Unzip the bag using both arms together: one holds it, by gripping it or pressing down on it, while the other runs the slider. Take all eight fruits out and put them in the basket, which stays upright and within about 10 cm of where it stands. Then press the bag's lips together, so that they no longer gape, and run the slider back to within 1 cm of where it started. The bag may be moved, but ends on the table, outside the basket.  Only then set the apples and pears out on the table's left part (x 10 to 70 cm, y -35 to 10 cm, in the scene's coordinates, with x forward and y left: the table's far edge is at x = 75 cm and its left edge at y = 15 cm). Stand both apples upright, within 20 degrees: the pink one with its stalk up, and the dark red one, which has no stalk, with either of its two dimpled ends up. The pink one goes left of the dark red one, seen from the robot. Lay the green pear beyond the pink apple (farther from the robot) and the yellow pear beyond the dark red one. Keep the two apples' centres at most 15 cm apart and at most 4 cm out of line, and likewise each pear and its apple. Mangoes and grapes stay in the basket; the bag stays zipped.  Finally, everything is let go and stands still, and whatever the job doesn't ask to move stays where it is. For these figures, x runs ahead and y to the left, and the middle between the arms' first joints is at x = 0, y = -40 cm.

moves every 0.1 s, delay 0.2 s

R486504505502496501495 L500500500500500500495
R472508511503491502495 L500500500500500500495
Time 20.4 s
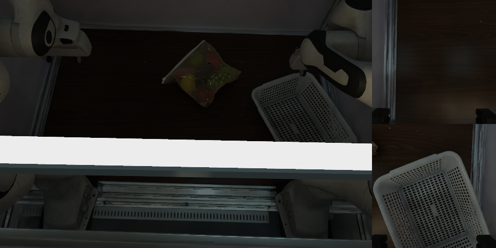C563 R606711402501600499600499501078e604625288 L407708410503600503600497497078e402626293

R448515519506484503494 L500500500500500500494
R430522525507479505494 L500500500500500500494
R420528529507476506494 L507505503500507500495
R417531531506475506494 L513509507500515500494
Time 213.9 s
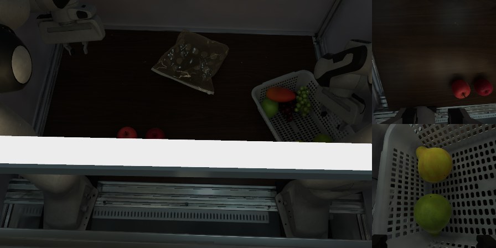C563 R631754381493585449470547583078e612620332 L414718425511588454599487500027e401620341

R498511493
R497522486
R497528482
R496530479
R496528481
R497525483
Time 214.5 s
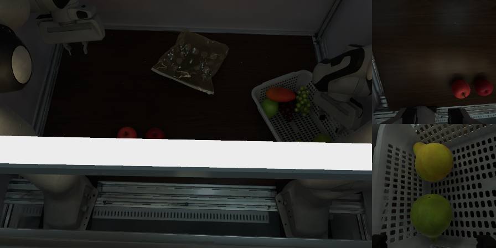C563 R631760378493586449471547583078e612620336 L414718425511588454599487500027e401620341

R497523484
R497522485
R496522485
R496521485
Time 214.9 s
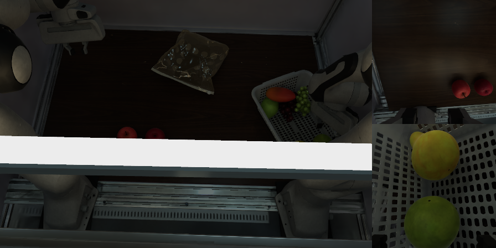C563 R630766374494585448470548583078e612622342 L414718425511588454599487500027e401620341

R496516489
R496510493
R496505496
R496502498501502502500
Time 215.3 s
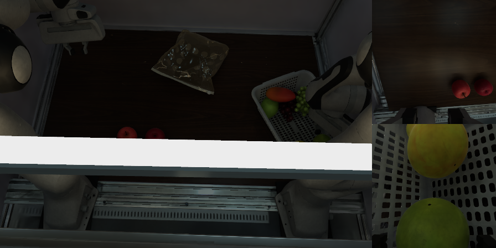C563 R630771371495585448469548582078e612623346 L414718425511588454599487500027e401620341

R495501498501502502500
R495501498501503502500
R496501498
R497501498
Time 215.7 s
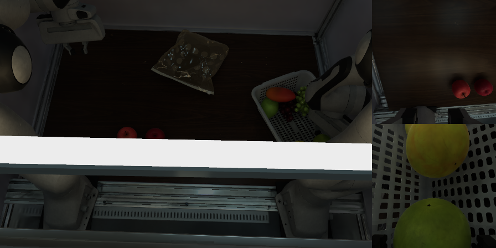C563 R630772371494585448470548582078e612623347 L414718425511588454599487500027e401620341

R498501498
hold
hold
hold
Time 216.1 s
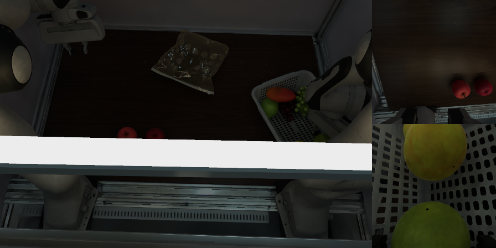C563 R629772370492586449471547583078e612623347 L414718425511588454599487500027e401620341

R499500499500500500495
R499500499500500500495
R500499500500499500494
R500499502500499500494
R501499502500499500494
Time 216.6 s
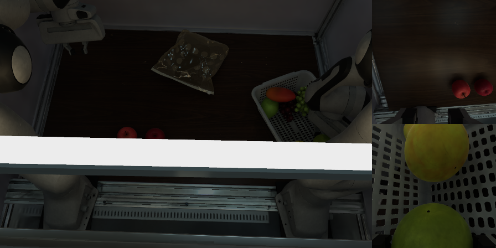C563 R629772370492585448471547583069e612623347 L414718425511588454599487500027e401620341

R501499502500500500494
R501499502500500499495
R501499502500500499494
R501499502500500499495
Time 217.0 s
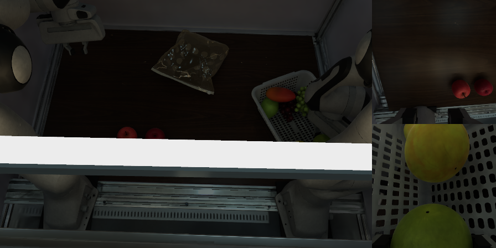C563 R629772370492585448470547583064e612623347 L414718425511588454599487500027e401620341

R501499502500500499495
R501499502500500499507
hold
R501483505
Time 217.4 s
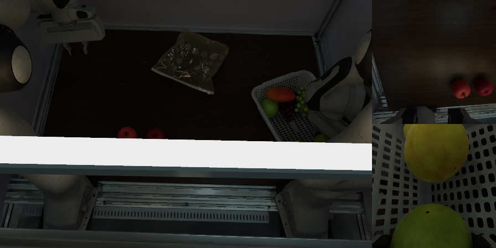C563 R629772370492585449470547583064e612623346 L414718425511588454599487500027e401620341

R500468508
R497444515
R493425520
R484414523
